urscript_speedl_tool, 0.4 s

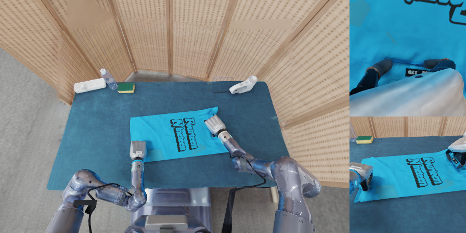R 226 825 241, 1 100 0, -32 0 95, 54, tips 13 83 135, 4 131 153, -5 80 82, -21 79 76, -36 78 70. L -188 841 109, -1 100 -1, -14 0 99, 4, tips -12 99 112, 6 108 145, 12 75 84, 26 81 77, 40 82 66. Camera 859, 1 93 37, 100 -1 0

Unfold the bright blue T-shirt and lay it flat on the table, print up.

speedl(in_tool([0.001, 0.005, 0.012, 0.00, 0.00, 0.00]), a=5) # right
rq_move(105) # right
set_thumb([0.000, 0.000, 0.000]) # right
set_index([0.000, 0.000, 0.000]) # right
set_middle([0.000, 0.000, 0.000]) # right
set_ring([0.000, 0.000, 0.000]) # right
set_little([0.000, 0.000, 0.000]) # right
speedl(in_tool([0.000, 0.000, 0.000, 0.00, 0.00, 0.00]), a=5) # left
rq_move(255) # left
set_thumb([0.000, 0.000, 0.000]) # left
set_index([0.000, 0.000, 0.000]) # left
set_middle([0.000, 0.000, 0.000]) # left
set_ring([0.000, 0.000, 0.000]) # left
set_little([0.000, 0.000, 0.000]) # left
